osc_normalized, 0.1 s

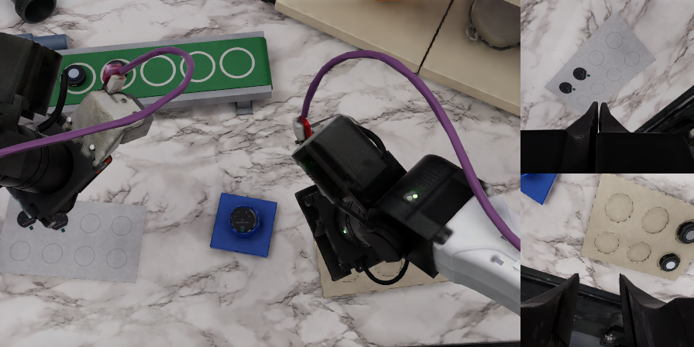R 216 -90 104, 26 14 -96, 46 -89 0, 43. L 257 234 130, 21 -23 -95, -74 -68 0, 0. Camera 23 18 853, 35 0 -94, 3 -100 1

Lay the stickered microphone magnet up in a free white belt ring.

[0.034, 0.077, -0.012, -0.003, 0.005, -0.015, -0.02, -0.003, 0.034, 0.002, -0.012, -0.012, -0.005, 1.00]
